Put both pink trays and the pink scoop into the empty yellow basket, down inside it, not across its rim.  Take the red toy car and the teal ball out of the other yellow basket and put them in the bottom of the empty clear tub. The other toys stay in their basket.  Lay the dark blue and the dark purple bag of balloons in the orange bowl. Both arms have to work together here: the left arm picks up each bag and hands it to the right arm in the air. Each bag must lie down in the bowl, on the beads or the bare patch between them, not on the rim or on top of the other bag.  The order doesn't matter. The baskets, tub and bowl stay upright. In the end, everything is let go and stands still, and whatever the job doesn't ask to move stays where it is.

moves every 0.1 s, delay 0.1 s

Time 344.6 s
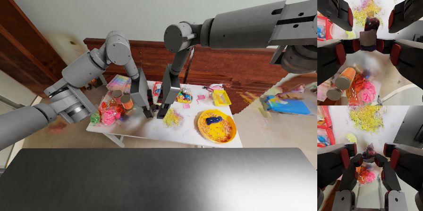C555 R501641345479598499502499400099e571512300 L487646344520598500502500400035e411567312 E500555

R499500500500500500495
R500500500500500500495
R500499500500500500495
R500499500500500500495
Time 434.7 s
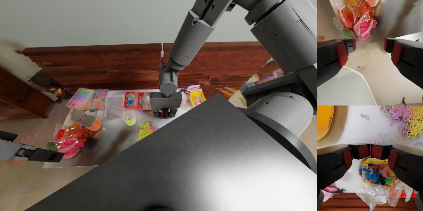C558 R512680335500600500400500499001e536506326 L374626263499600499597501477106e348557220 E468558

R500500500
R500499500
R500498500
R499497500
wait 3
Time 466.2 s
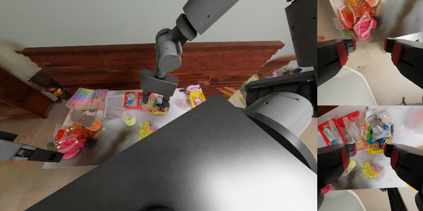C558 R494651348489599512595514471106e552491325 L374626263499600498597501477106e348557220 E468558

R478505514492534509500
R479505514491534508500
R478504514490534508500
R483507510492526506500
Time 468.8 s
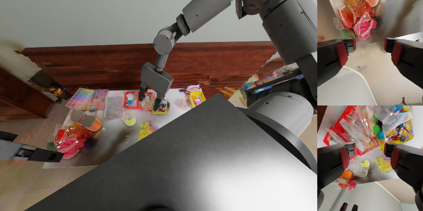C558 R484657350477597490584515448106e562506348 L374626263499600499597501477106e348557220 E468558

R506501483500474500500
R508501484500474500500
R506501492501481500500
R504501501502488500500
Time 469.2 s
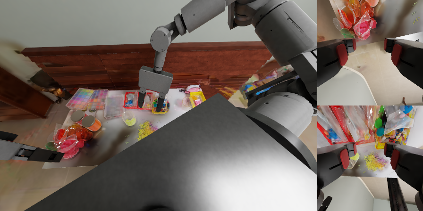C558 R486657344482597482597515483106e563512353 L374626263499600498597501477106e348557220 E468558

R503501509502494500500
R502501513503497500500
R502502514503499500500e496496496
R501501513503499500500
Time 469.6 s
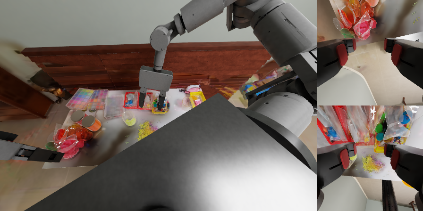C558 R488658348483597484598515492106e563513354 L374626263499600498597501477106e348557220 E468558

R501500515503498500500
R500501516503497500500
R500501516503498500500
R500500516504498500500
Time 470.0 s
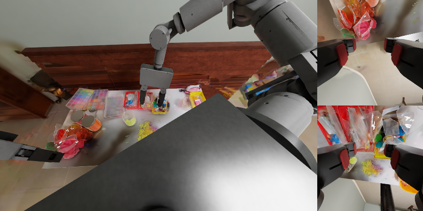C558 R488658354483598488599516495106e562512353 L374626263499600498597501477106e348557220 E468558

R501501516503498499500
R500501516503498499500
R500499511
R500498505501499500500
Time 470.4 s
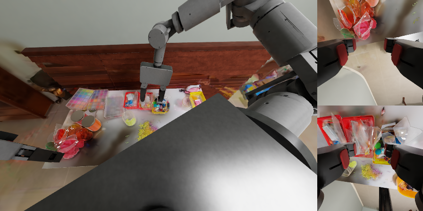C558 R488658361484598492599516498106e562513353 L374626263499600498597501477106e348557220 E468558

R501489500500502500500
R503480495500506499500
R504485495499520497500
R505494495497532495500
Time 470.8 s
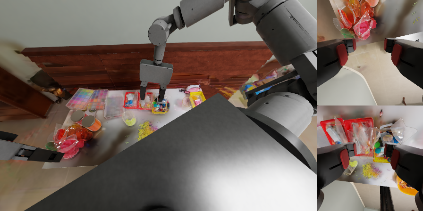C558 R489653361485599494598514490106e562510351 L374626263499600499597501477106e348557220 E468558

R507498494497536494500
R507498494497536495500
R507498495498536495500
R507499494498536495500
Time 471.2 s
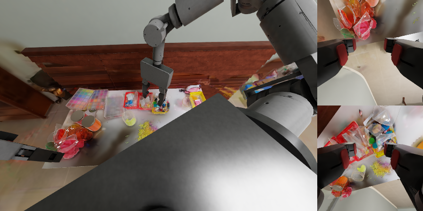C558 R493653358491599495581505442106e556504343 L374626263499600498597501477106e348557220 E468558

R506498493499536495500
R507498495500536495500e482491476
R507498494500536496500
R507499494500536496500
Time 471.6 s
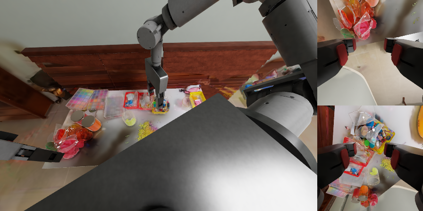C558 R495652355496600497540499408106e549500335 L374626263499600498597501477106e348557220 E468558

R506499495501530497500
R504499496501523498500
R502499499500512499500e501501502
Re504502508
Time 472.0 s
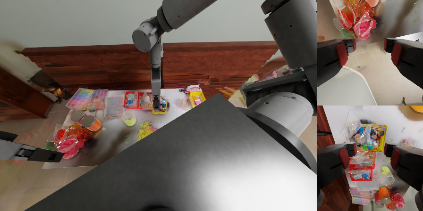C558 R497651353500600499502499400106e545498328 L374626263499600498597501477106e348557219 E468558

hold
hold
hold
hold
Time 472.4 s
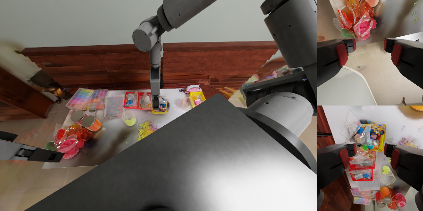C558 R497651354499600499500499400106e546499329 L374626263499600498597501477106e348557220 E468558

hold
R500505499500500500481
R500511500501500499481
R499513500501500500496
R500513500500500500479e500508510
R500513500500500500485e501509512
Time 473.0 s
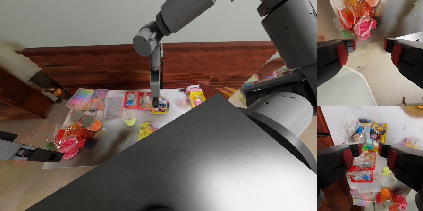C558 R497655354500600500500500400058e544500330 L374626263499600499597501477106e348557220 E468558

R500514501
R500515500
R501517500
R501514500
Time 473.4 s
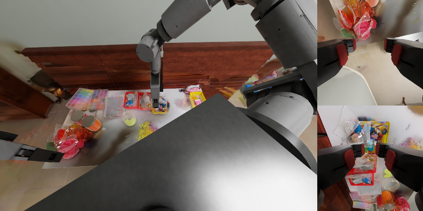C558 R497661354500600500500500400055e544504333 L374626263499600499597501477106e348557220 E468558

R500511500500500499488
R500506500500500500506
R500502500500500500506
hold
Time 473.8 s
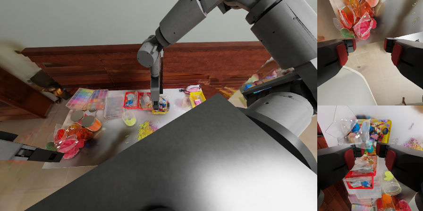C558 R497665353500600500500500400037e542506334 L374626263499600499597501477106e348557220 E468558

R500500500500500500516
hold
hold
R500500500500500500521
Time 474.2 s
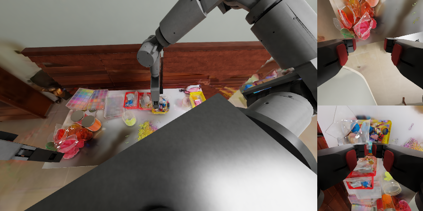C558 R497665354500600500500500400038e542506334 L374626263499600499597501477106e348557220 E468558

hold
R500500500500500500505
R500501500500500500520
hold
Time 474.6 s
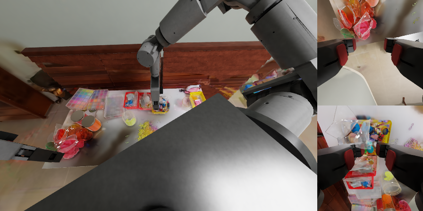C558 R497665354500600500500500400043e542506334 L374626263499600499597501477106e348557220 E468558

R500500500500500500509
R500500500500500500506
hold
R500500500500500500517
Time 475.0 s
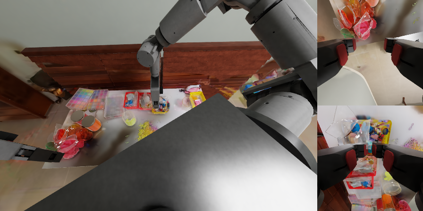C558 R497665354500600500500500400038e542506334 L374626263499600499597501477106e348557220 E468558

hold
hold
R500500500500500500519
hold
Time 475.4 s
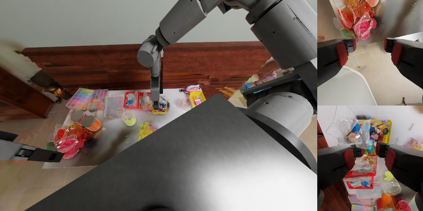C558 R497665354500600500500500400046e542506334 L374626263499600499597501477106e348557220 E468558

R500500500500500500506
R500500500500500500514
hold
R500500500500500500512
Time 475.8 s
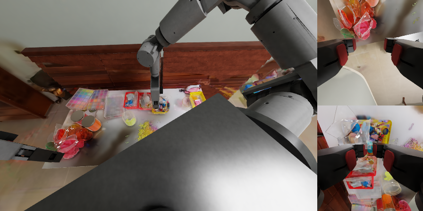C558 R497665354500600500501500400039e542506334 L374626263499600499597501477106e348557220 E468558

hold
hold
R500501500500500500517
hold
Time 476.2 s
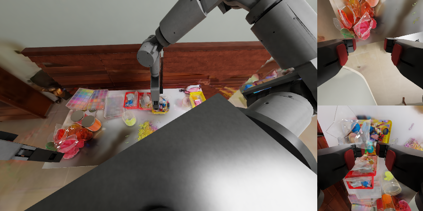C558 R497664354500600500501500400050e542506334 L374626263499600499597501477106e348557220 E468558

hold
R500501500500500500520
hold
R500502500500500500508
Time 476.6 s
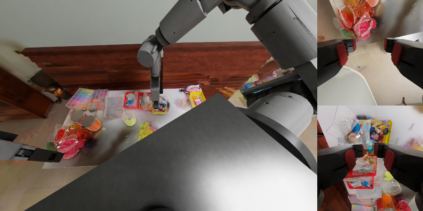C558 R497665354500600500501500400039e542506334 L374626263499600499597501477106e348557220 E468558

R500502500500500500511
R500502500
R500503500500500500510
R500503500500500500508
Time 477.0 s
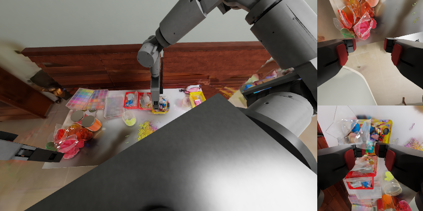C558 R497665354500600500500500400048e542506334 L374626263499600499597501477106e348557220 E468558

R500502500
R500502500500500500510
R500502500500500500507
R500502500
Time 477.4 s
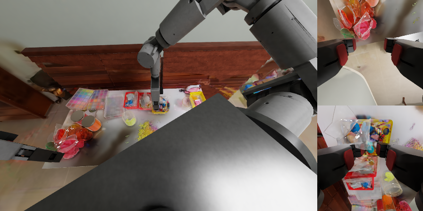C558 R498666354500600500500500400043e541507334 L374626263499600499597501477106e348557220 E468558

R500503500500500500508
R500502500500500500509
hold
R500501500500500500508
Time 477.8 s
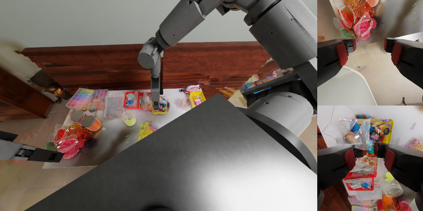C558 R497667354500600500500500400040e541507334 L374626263499600499597501477106e348557220 E468558

R500501500500500500505
hold
R500500500500500500508
hold
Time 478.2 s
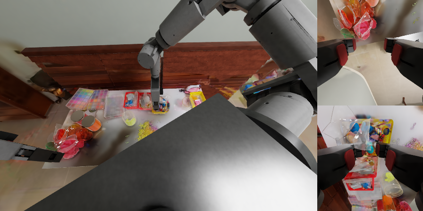C558 R497667354500600500500500400048e541507334 L374626263499600499597501477106e348557220 E468558

hold
R500500500500500500508
R500500500500500500506
hold
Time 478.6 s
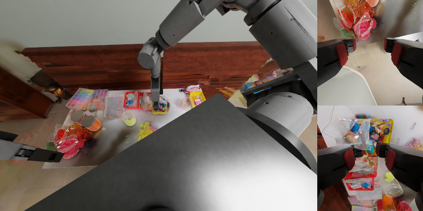C558 R497667354500600500500500400042e541507334 L374626263499600499597501477106e348557220 E468558

R500500500500500500508
hold
hold
R500500500500500500509
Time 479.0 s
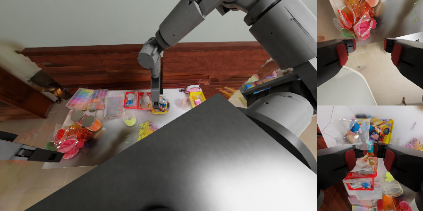C558 R497667354500600500500500400041e541507334 L374626263499600499597501477106e348557220 E468558

hold
hold
R500500500500500500506
R500500500500500500511
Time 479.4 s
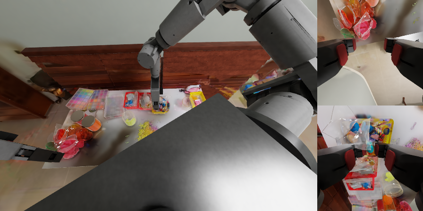C558 R497667354500600500500500400044e541507334 L374626263499600499597501477106e348557220 E468558

hold
hold
R500500500500500500517
hold
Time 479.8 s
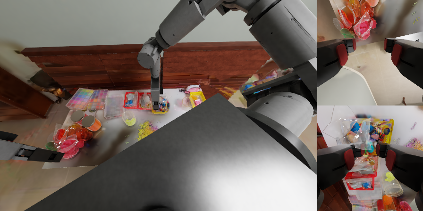C558 R497666354500600500500500400049e541507334 L374626263499600499597501477106e348557220 E468558

hold
R500501500500500500514
hold
hold
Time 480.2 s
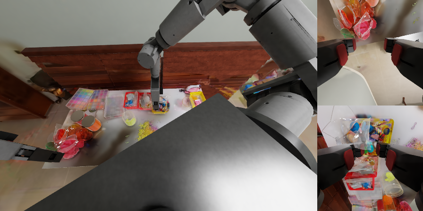C558 R497667354500600500500500400043e541507334 L374626263499600499597501477106e348557220 E468558

R500500500500500500508
R500500500500500500506
hold
R500500500500500500506
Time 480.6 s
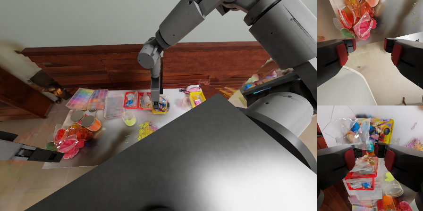C558 R497667354500600500500500400039e541507334 L374626263499600499597501477106e348557220 E468558

R500500500500500500508
hold
hold
R500500500500500500516
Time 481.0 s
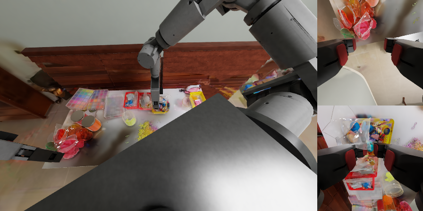C558 R497667355500600500500500400042e541507334 L374626263499600499597501477106e348557220 E468558

R500500500500500500460
R500500500500500500460
R500500500500500500487
hold
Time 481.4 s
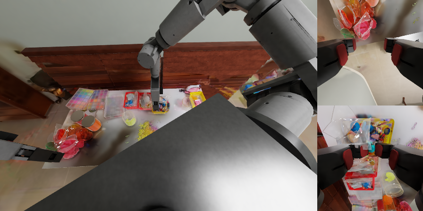C558 R497666355500600500500500400003e541507334 L374626263499600499597501477106e348557220 E468558

hold
hold
R500497500
R500493500
R500486500
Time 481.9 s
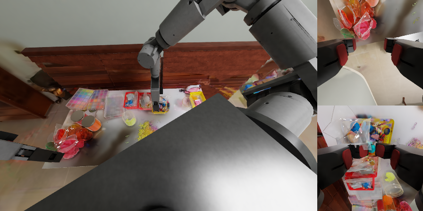C558 R498666354500600500500500400003e541507334 L374626263499600499597501477106e348557220 E468558

R499481500
R500481500
R500481500
R500489500
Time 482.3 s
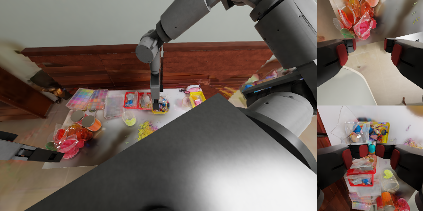C558 R498659354501600500501500400003e543503333 L374626263499600499597501477106e348557220 E468558

R500497500
hold
hold
R500493500
R500485500
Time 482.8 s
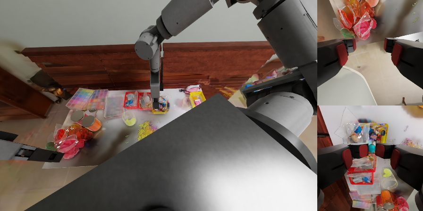C558 R498657354501600500501500400003e545501332 L374626263499600499597501477106e348557219 E468558

R509481501
R518479501500499500498
R538488501500497500498
R555497502500495500498
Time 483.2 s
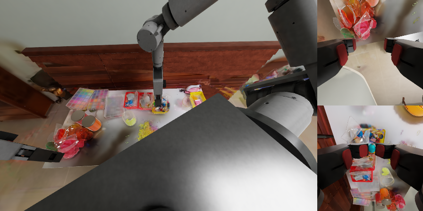C558 R503650354500600500502500400003e552496331 L374626263499600499597501478106e348557220 E468558

R563500503500495500498
R562500504500495501498
R561500503500495501498
R561500503500495500498
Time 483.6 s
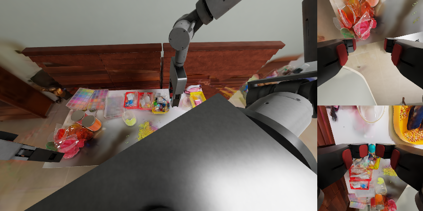C558 R530650354501600499510499400003e569489332 L374626263499600499597501477106e348557220 E468558

R558500503500496500498
R555501502500496501498
R542501502500497501498
R529500502500498500498e517496492
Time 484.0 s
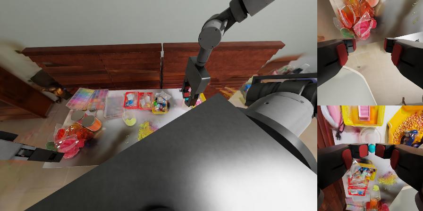C558 R553650355500600499515499401003e587486331 L374626263499600499597501477106e348557220 E468558

R514500501e503497494
R504500500
hold
hold
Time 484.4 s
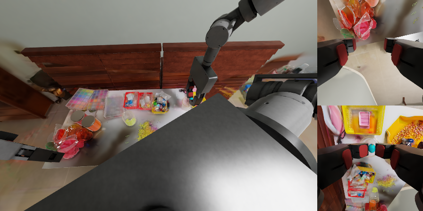C558 R559650356500600499517499401003e590485330 L374626263499600499597501477106e348557220 E468558

hold
R497507502
R495513504
R497514502
R499512501
R500507500
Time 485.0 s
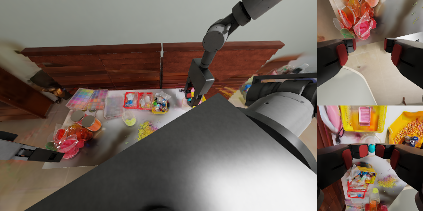C558 R557654356500600499517499401003e587487332 L374626263499600499597501477106e348557220 E468558

R500502500
hold
hold
R501501500500500500518
R502501500500500500518
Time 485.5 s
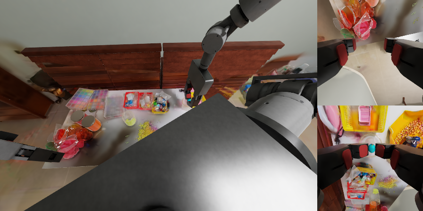C558 R557655357500600499517499401003e586487333 L374626263499600499597501477106e348557220 E468558

R501499500500500500530
R501498501500500500511
R500489500500500500505
R499480500500500500518
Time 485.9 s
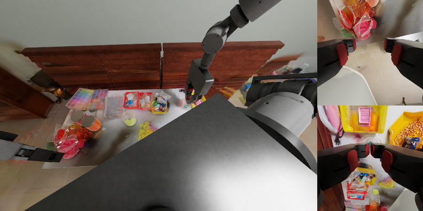C558 R558655357501600499517499401030e587487332 L374626263499600499597501477106e348557220 E468558

R496477501500500500519
R496478500500500500522e505491484
R493482498499503501519e503493488
R490485497497507502531
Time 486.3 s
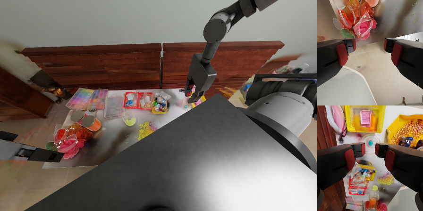C558 R557647357500600499517499402044e591484328 L374626263499600499597501477106e348557220 E468558

R480488494492518504509
R472490493488527506520
R468492490485530505508
R468492489484531504520
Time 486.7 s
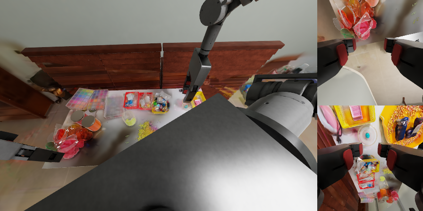C558 R547640355492599488488487402078e593487332 L374626263499600499597501477106e348557220 E468558

R467493489483531502508e504523529
R467493490481530501517e504526531
R468495491480529499508
R468497491480529498516
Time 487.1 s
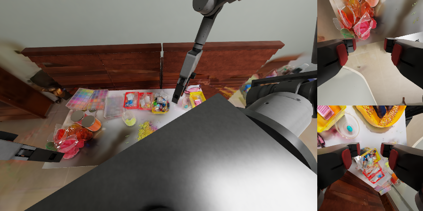C558 R534637351481594471453466419085e593494342 L374626263499600499597501477106e348557220 E468558

R466500490479528496500e490532529
R464502491478527495510e494540532
R462505492477526494500
R462508492476526493500
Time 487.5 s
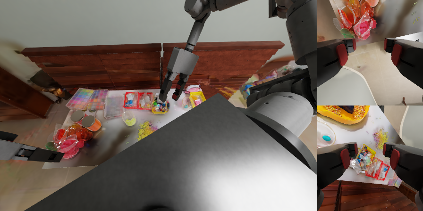C558 R517636348469582452422449464105e587510355 L374626263499600499597501477106e348557220 E468558

R461511491475524491500
R461512491475523491500
R463513491475521490500
R464514492474519489500
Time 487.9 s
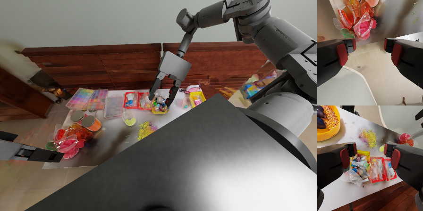C558 R501640346459567438411456512106e578532364 L374626263499600498597501477106e348557219 E468558

R475519494482511492500
R487523496491505496500
R495522501497502499500e471536491
R498520503
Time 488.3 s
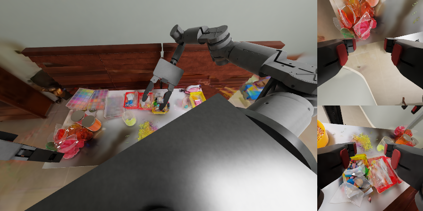C558 R491647345454557432411469534106e563553365 L374626263499600498597501478106e348557219 E468558

R500512500
R500504498
hold
Re504497502
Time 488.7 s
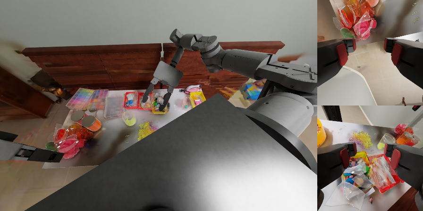C558 R491651345454557432411470535106e556560362 L374626263499600498597501478106e348557219 E468558

Re504497502
Re504497502
R502504501
R504508502
R504509502
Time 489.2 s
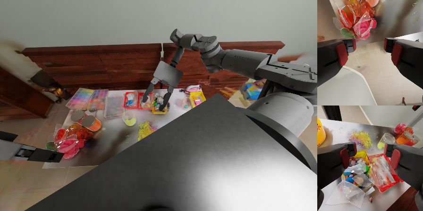C558 R492652346454557432411469534106e556561362 L374626263499600498597501478106e348558220 E468558

R502508503
R500508504
R500506503
R500505503 L500496500
